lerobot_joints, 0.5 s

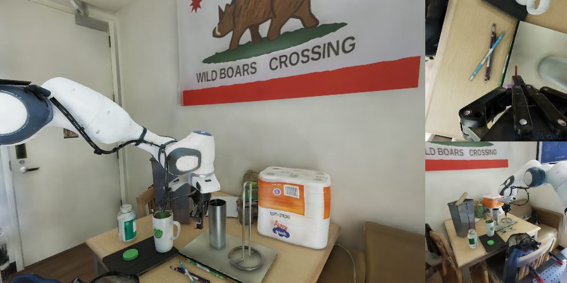R joints -5 41 -7 -80 14 123 50, 729 -103 182, 6 13 -99, 93 34 11, 2. Camera 218 -619 569, 75 65 -11, 66 -75 -2
{"j1.pos": -5.0, "j2.pos": 41.2, "j3.pos": -6.8, "j4.pos": -79.9, "j5.pos": 14.2, "j6.pos": 122.6, "j7.pos": 49.8, "grip.pos": 2}

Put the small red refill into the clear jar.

{"j1.pos": 8.7, "j2.pos": 22.3, "j3.pos": -10.6, "j4.pos": -105.0, "j5.pos": 0.8, "j6.pos": 134.4, "j7.pos": 62.5, "grip.pos": 0}
